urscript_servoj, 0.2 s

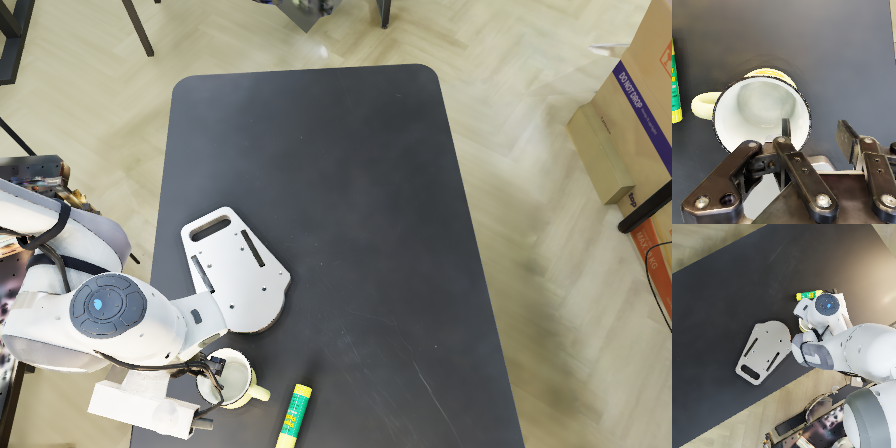R joints -23 27 6 -137 -9 164 -81, 466 -132 110, -1 0 -100, -95 31 1, 42. Camera 691 -291 907, 3 46 -89, 100 -7 0
servoj([-0.3982, 0.4746, 0.0962, -2.3951, -0.1603, 2.8559, -1.4205])
rq_move(129)

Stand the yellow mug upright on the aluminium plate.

servoj([-0.3821, 0.6017, 0.0767, -2.3358, -0.1712, 2.9348, -1.4077])
rq_move(128)
